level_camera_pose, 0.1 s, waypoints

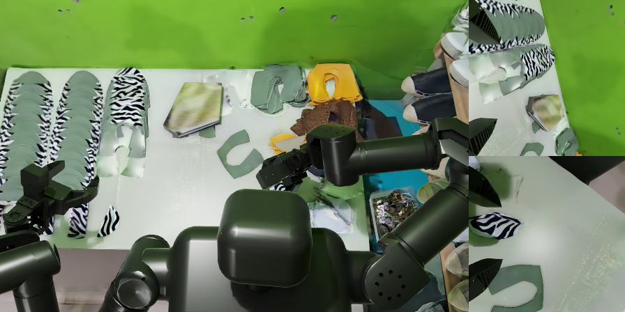R 108 1115 291, -31 95 -9, -47 -8 88, 72. L -394 973 294, 31 57 76, 92 2 -39, 94. Camera 1207, 0 95 32, 100 0 0
R527779323469595491453492588072 L402743323531557576592502461094

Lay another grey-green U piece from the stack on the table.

R529779321468594492452491587073
